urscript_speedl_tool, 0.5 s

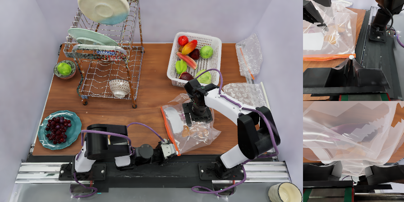R 221 896 379, 5 100 7, 99 -6 14, 63. L 113 936 254, 93 25 27, 28 1 -96, 10. Camera 954, 1 87 49, 100 -1 0

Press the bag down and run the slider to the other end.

speedl(in_tool([-0.001, 0.000, 0.000, 0.00, 0.00, 0.00]), a=5) # right
rq_move(66) # right
speedl(in_tool([0.002, -0.009, 0.002, 0.01, -0.01, 0.00]), a=5) # left
rq_move(215) # left
